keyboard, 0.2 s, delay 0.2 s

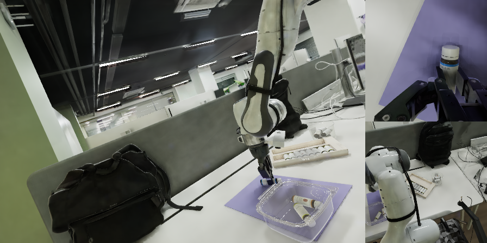R 227 390 707, 0 100 0, -55 0 -83, 22. Camera 411, -2 6 100, 93 37 0

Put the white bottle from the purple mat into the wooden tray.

> r9 x22
